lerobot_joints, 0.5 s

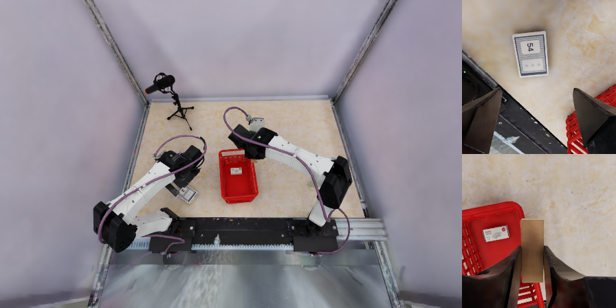R joints 53 99 91 -64 35 52, 283 -59 188, 60 -13 -79, -11 -99 8, 25. L joints -34 65 56 -78 -27 -85, 165 247 144, 27 34 -90, 77 -64 -1, 88. Camera -159 18 973, 49 3 -87, 0 -100 -3
{"right_j1.pos": 52.8, "right_j2.pos": 98.6, "right_j3.pos": 90.7, "right_j4.pos": -63.5, "right_j5.pos": 35.0, "right_j6.pos": 51.6, "right_grip.pos": 28, "left_j1.pos": -34.3, "left_j2.pos": 65.4, "left_j3.pos": 55.5, "left_j4.pos": -77.9, "left_j5.pos": -26.5, "left_j6.pos": -84.7, "left_grip.pos": 99}

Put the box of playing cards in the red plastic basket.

{"right_j1.pos": 58.3, "right_j2.pos": 107.1, "right_j3.pos": 101.9, "right_j4.pos": -64.9, "right_j5.pos": 36.2, "right_j6.pos": 47.5, "right_grip.pos": 0, "left_j1.pos": -27.8, "left_j2.pos": 62.1, "left_j3.pos": 43.3, "left_j4.pos": -68.0, "left_j5.pos": -23.6, "left_j6.pos": -83.4, "left_grip.pos": 100}
